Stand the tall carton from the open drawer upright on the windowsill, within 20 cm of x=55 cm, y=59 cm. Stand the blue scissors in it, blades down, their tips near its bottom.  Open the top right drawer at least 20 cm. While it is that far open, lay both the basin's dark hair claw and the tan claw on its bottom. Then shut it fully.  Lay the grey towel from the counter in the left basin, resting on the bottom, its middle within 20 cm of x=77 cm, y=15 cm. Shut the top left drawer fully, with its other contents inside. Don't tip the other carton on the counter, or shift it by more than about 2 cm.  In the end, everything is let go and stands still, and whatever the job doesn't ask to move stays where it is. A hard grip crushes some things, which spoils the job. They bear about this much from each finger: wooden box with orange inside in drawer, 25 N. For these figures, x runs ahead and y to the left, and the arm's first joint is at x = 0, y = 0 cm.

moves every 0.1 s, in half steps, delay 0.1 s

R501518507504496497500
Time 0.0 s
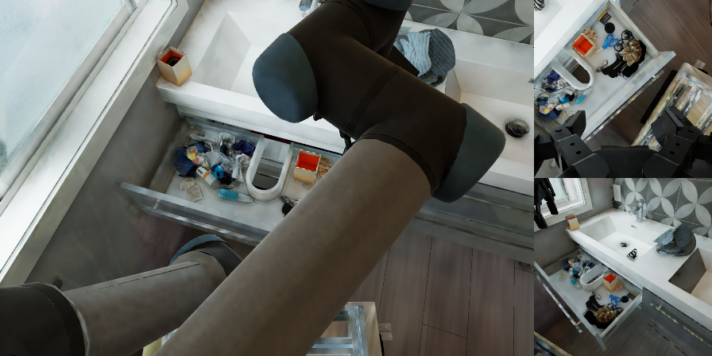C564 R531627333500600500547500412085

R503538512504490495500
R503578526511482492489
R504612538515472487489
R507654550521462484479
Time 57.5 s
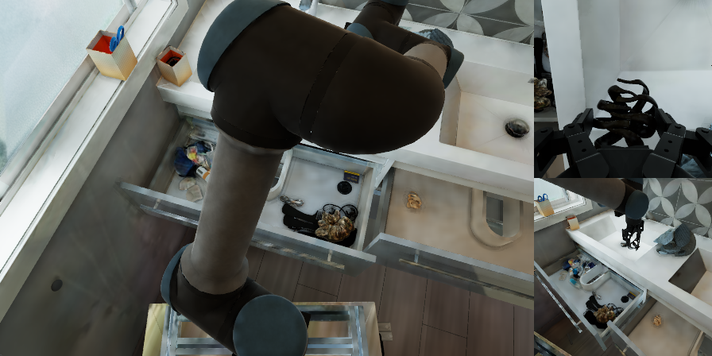C564 R568685404500600500532500595067

R622472299
R624474300
R626478301
R629492305
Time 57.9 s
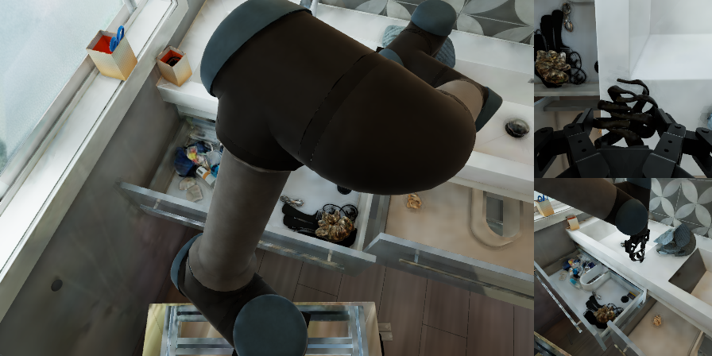C564 R583682381500600500532500595067

R633506309
R636532321
R638552331
R639578347
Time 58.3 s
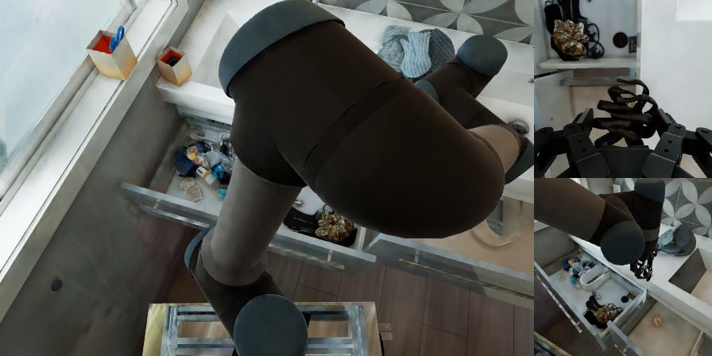C564 R600684359500600500532500595067

R639598361
R637616373500498500490
R637628382
R628642393
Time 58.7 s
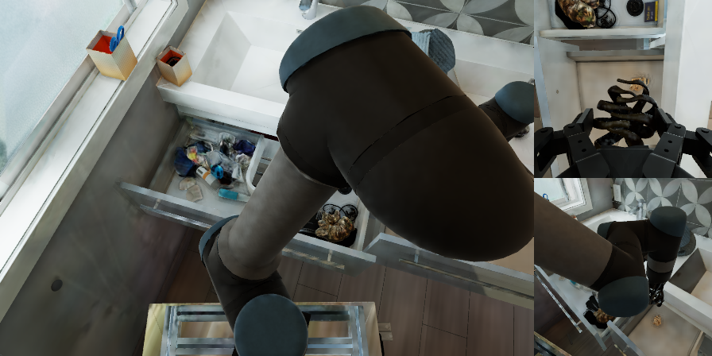C564 R616696342500600501532500595067

R621652403
R603664421
R585674435
R566682452
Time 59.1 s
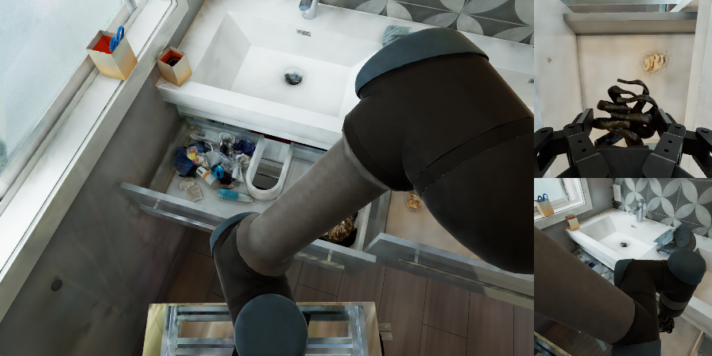C564 R630715332500600500531500595067

R549688464
R537682474
R530674479
R520648485
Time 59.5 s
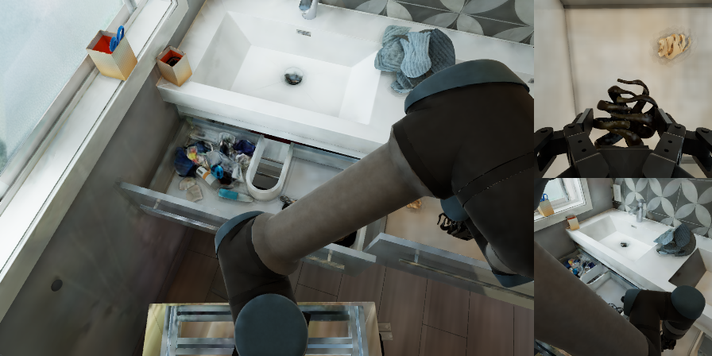C564 R635738328500600500531500595067

R516622490
R510594494
R509572495
R506546496
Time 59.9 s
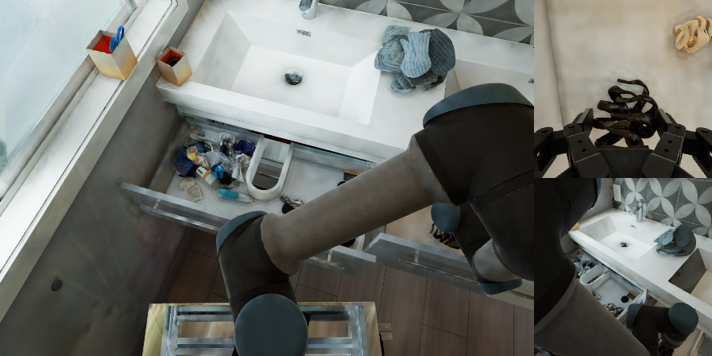C564 R637752327500600500531500595067

R505528498
R505514498
R505506498
R505502498
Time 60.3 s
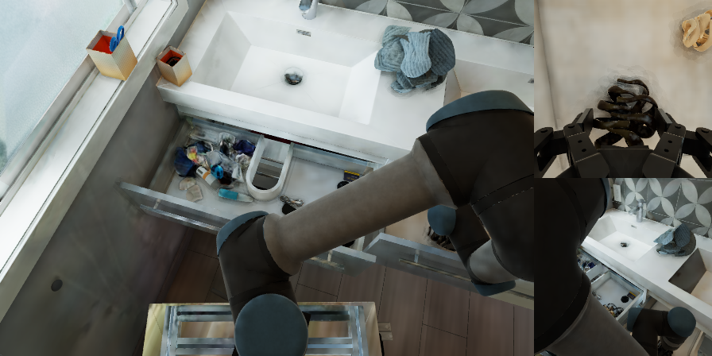C564 R637755327500600500531500595067

R505500498
hold
hold
hold
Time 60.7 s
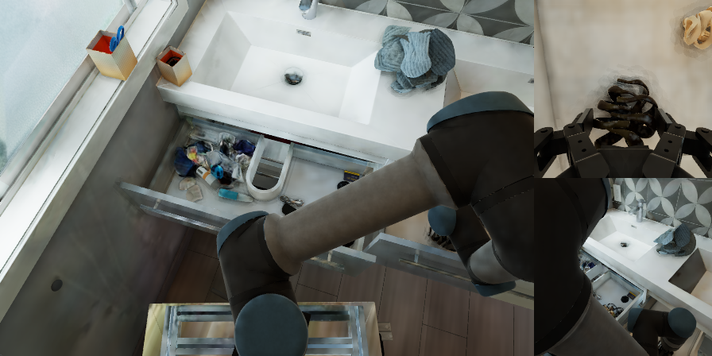C564 R637756326500600501531500595067

hold
hold
hold
R498500499500500500518
R498500499500500500518
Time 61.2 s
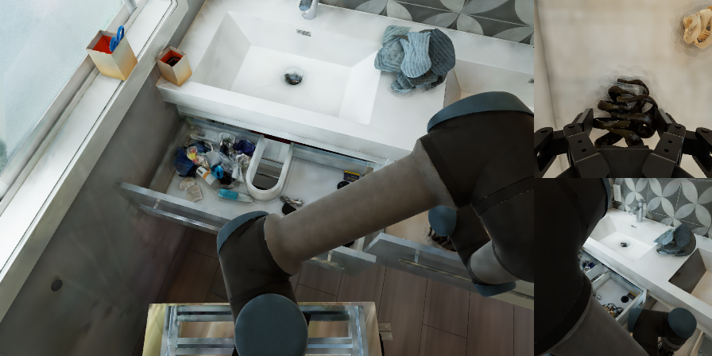C564 R637756326500600501531499595067

R498480499500500500518
R498462499500500500518
R496420498499508502513
R495386496501518503500
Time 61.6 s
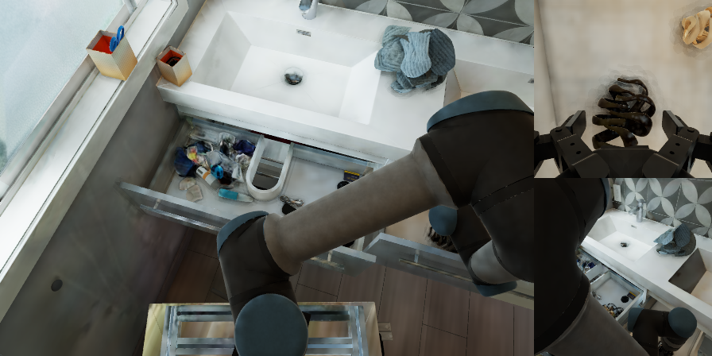C564 R637753326500600501531500595085

R491360491505546507494
R486344484509572509494
R481338480514596513491
R478336476515610514491
